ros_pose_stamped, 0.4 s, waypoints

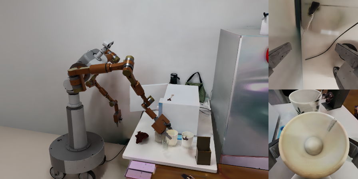R 956 -380 72, 75 -16 -64, -21 -98 0, 79. L 299 469 -369, 10 2 -99, 2 -100 -2, 84. Base. Camera 1028 -1876 954, -21 92 -34, 97 23 0
right_pose: {position: {x: 0.9557, y: -0.3800, z: 0.0717}, orientation: {x: 0.900, y: -0.097, z: 0.423, w: 0.045}}
right_gripper: {position: 0.0794}
left_pose: {position: {x: 0.2988, y: 0.4689, z: -0.3688}, orientation: {x: -0.999, y: -0.007, z: -0.051, w: 0.010}}
left_gripper: {position: 0.0837}
base: {forward: 0.0000, left: 0.0000, turn_left: 0.000}

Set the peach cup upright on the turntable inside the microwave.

right_pose: {position: {x: 0.9503, y: -0.3779, z: 0.0751}, orientation: {x: 0.903, y: -0.096, z: 0.416, w: 0.043}}
right_gripper: {position: 0.0735}
left_pose: {position: {x: 0.2987, y: 0.4687, z: -0.3689}, orientation: {x: -0.999, y: -0.007, z: -0.051, w: 0.010}}
